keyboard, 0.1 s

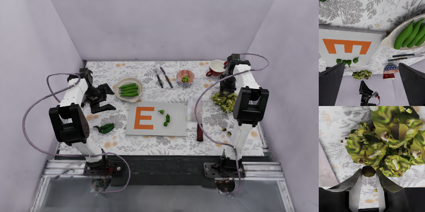R 359 839 601, 4 98 21, 99 0 -16, 22. L -272 801 532, 27 96 13, -22 -7 97, 92. Camera 934, -1 85 53, 100 2 0

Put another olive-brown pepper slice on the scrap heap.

R> a1 f2 w2 x7
